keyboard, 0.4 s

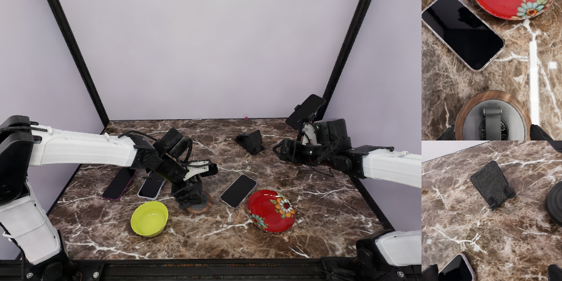R 257 490 512, -35 58 73, 92 37 15, 95. L -50 547 391, 58 82 2, 7 -3 -100, 67. Camera 635, -1 65 76, 100 2 0

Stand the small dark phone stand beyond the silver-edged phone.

L> x42
